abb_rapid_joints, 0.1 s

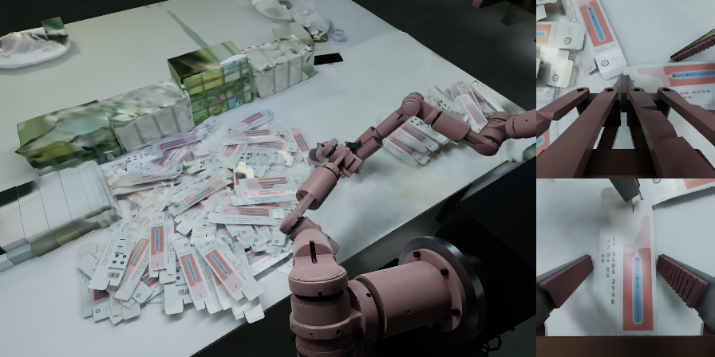R joints -54 85 79 -71 39 76 -36, 512 -90 5, 26 46 -85, 87 -49 0, 81. L joints -134 -112 138 -54 -3 61 -36, 557 -15 28, 47 -32 -82, -57 -82 -1, 0. Camera -84 573 962, 55 -33 -77, -51 -86 0
T_ROB_R: MoveAbsJ [-54.4,84.5,79.0,-71.3,38.5,75.5,-36.1], vmax, fine, tool0;
T_ROB_R: g_MoveTo 80.9;
T_ROB_L: MoveAbsJ [-133.9,-112.5,138.1,-53.6,-3.1,60.8,-36.4], vmax, fine, tool0;
T_ROB_L: g_MoveTo 0.0;

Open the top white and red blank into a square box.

T_ROB_R: g_MoveTo 80.5;
T_ROB_L: MoveAbsJ [-134.0,-112.5,138.1,-53.5,-3.1,60.8,-36.3], vmax, fine, tool0;
